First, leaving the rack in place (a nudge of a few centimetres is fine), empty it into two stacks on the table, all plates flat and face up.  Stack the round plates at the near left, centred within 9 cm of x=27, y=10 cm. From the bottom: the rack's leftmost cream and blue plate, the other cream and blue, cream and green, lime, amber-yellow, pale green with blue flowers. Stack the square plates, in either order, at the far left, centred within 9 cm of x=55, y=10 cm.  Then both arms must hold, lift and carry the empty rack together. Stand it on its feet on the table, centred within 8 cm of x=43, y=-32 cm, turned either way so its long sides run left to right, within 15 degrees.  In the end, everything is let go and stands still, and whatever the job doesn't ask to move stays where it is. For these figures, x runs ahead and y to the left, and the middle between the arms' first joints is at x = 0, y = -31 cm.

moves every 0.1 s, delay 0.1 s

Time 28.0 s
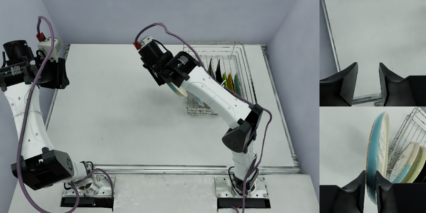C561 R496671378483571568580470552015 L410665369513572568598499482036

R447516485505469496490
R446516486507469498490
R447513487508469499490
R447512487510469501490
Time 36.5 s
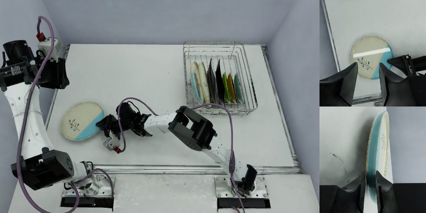C561 R428732351408536485461410521015 L410665369513572568598499482036

R502504497498500498490
R502504497498500498490
R501505498499500494514
R500506498500500490507
R502507498500500486513
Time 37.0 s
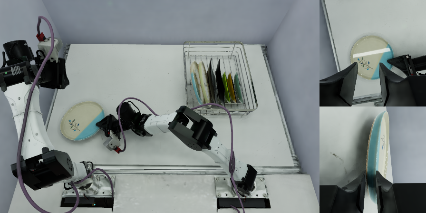C561 R428732351408536484461410520019 L410665369513572568598499482036

R504508499500501483500
R511507500500502485506
R518506499500502487500
R529497498500503490500
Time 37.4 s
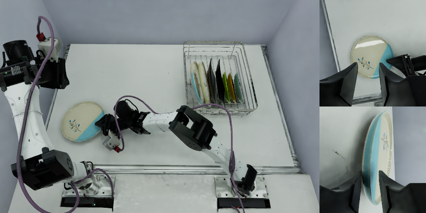C561 R428733351411543483455413519028 L410665369513572568598499482036

R537486496499503491500
R540475497496509495500
R537468503493516498500
R539479507488523498500
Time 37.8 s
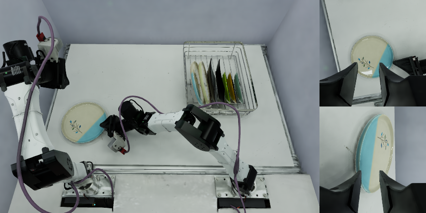C561 R435727349411544484454413518029 L410665369513572568598499482036

R542496509483527495500
R544506512481530494500
R546507514480531494500
R546502518480532496500
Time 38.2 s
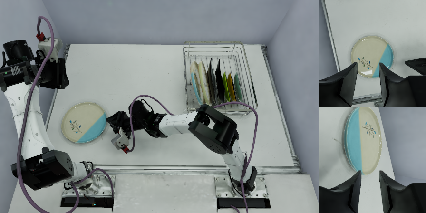C561 R444718349407537497464413533029 L410665369513572568598499482036

R547499520480532497500
R548500522480532497500
R549503522480532496500
R550507522480532496500
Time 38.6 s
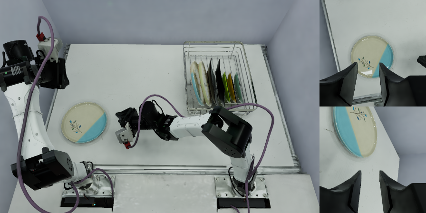C561 R455710353407532516481417553029 L410665369513572568598499482036

R551510521479532496500
R552512521479532496500
R552513521479532496500
R553514520478532495500
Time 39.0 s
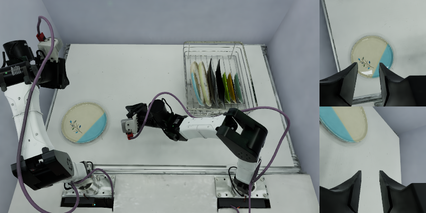C561 R464703357410528533500424565029 L410665369513572568598499482036

R554517518478532495500
R556521517477532494500
R557525516476532493500
R558527516475532492500
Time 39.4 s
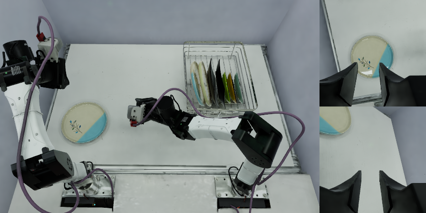C561 R472696362416526547519432571029 L410665369513572568598499482036

R559527515475532492500
R560526514475532492500
R559523512476532493500
R558520512476532494500
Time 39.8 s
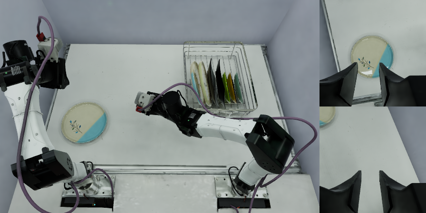C561 R485694367428532562540447575029 L410665369513572568598499482036

R557515513477532495500
R557510513478532495500
R558508512478533495500
R558509510478532495500
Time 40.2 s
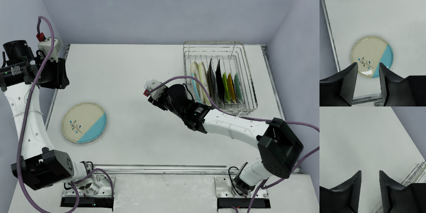C561 R495690372442539572559460570029 L410665369513572568598499482036

R559511508478532495500
R560513507477532495500
R560513506477532495500
R559512504477532495500
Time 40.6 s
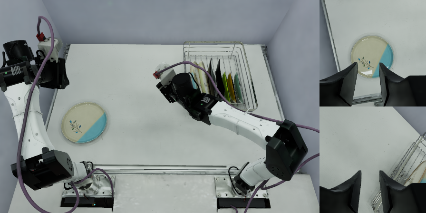C561 R504686377455545577575472560029 L410665369513572568598499482036

R558513503477531495500
R556517501477531494500
R553522500477529493500
R545529496478525491500
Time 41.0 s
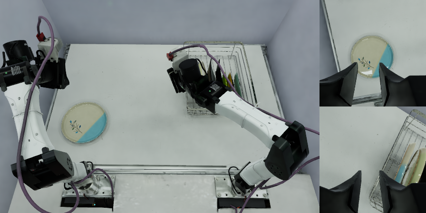C561 R514679383469551580588485544029 L410665369513572568598499482036

R541534494478523490500
R538534492479521490500
R536530493480520491500
R535527493482519490500
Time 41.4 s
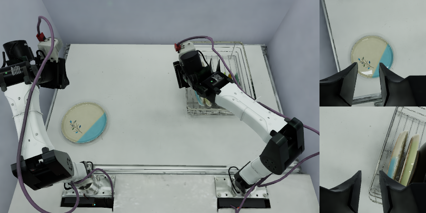C561 R519680385479559578595492532029 L410665369513572568598499482036

R533527492483519490500
R532528492483519490500
R533530492482519490500
R533529493482519490500
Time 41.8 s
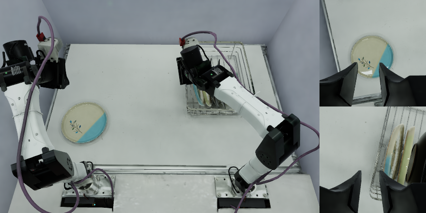C561 R521680387485564576598497522029 L410665369513572568598499482036

R531527490485516489500
R528526487487513488500
R526525485488510488500
R525523486489508488500
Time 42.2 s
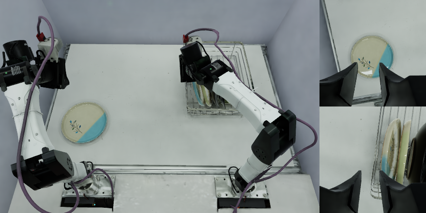C561 R523681389490567573599500514029 L410665369513572568598499482036

R524522486489507487500
R524522487490507487500
R523521487490507488500
R520518487491505489500
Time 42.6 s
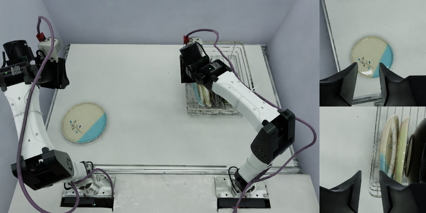C561 R525684389495570571599497510029 L410665369513572568598499482036

R517512488493503492500
R513507489494502494500
R509504491496501496500
R505503493497500498500
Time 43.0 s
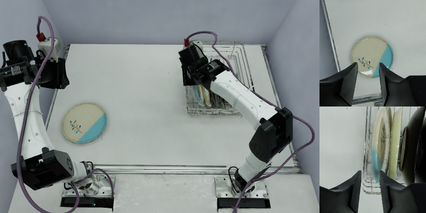C561 R529687386502574568599491507029 L410665369513572568598499482036

R502502496
hold
hold
hold
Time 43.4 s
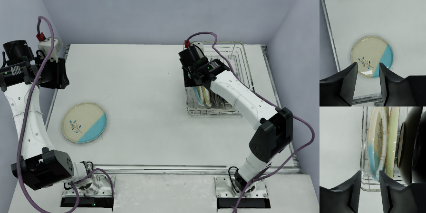C561 R530687386503575567599490507029 L410665369513572568598499482036

hold
R499504506
R499508512
R498512516
R495515517
R493517516500497501500
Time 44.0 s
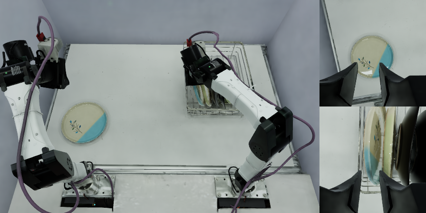C561 R531689388504575567599490505029 L410665369513572568598499482036

R492513512500496501500
R493511510500496501500
R494512509500497501500
R494515509
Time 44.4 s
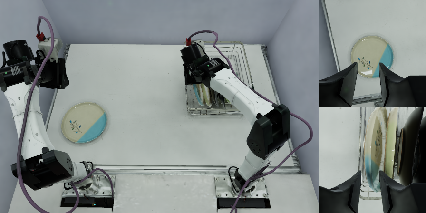C561 R531690391503574567599491505029 L410665369513572568598499482036

R495517510
R495518510499497500500
R495517507499497499500
R495515504498497499500
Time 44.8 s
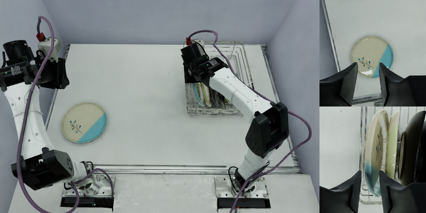C561 R531691393502574568600492505029 L410665369513572568598499482036

R495513502498497499500
R496512502498497499500
R496512501499497500500
R496511501
